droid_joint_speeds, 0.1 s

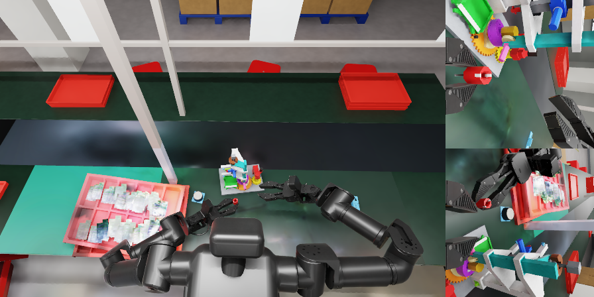R joints -46 -90 68 -127 -60 5 33, 376 -136 204, 21 84 -51, 97 -25 -1, 36. L joints 1 54 -41 -129 37 15 3, 347 -8 96, 55 -75 -37, -79 -61 7, 23. Camera -89 12 1319, 53 3 -85, 3 -100 -2

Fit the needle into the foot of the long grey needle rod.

[0.05, -0.23, 0.11, 0.03, -0.12, -0.21, -0.19, 0.65, -0.50, -0.11, -0.04, 0.54, -0.02, -0.03, -0.79, 1.00]
